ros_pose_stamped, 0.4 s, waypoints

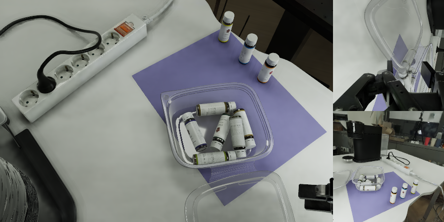R 524 240 69, 50 -70 -52, 26 -45 85, 47. Camera 756 163 555, -30 -34 -89, -75 66 0
pose: {position: {x: 0.5237, y: 0.2396, z: 0.0693}, orientation: {x: 0.836, y: 0.245, z: 0.162, w: 0.464}}
gripper: {position: 0.0469}

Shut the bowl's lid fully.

pose: {position: {x: 0.5260, y: 0.2367, z: 0.0507}, orientation: {x: 0.823, y: 0.273, z: 0.157, w: 0.472}}
gripper: {position: 0.0466}
